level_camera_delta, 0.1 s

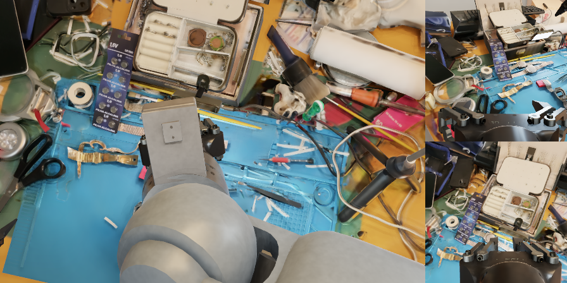R -42 563 159, -9 82 57, 99 0 15, 24. L -322 646 63, 49 57 66, 81 0 -59, 103. Camera 770, 0 98 22, 100 0 0

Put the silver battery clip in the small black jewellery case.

done
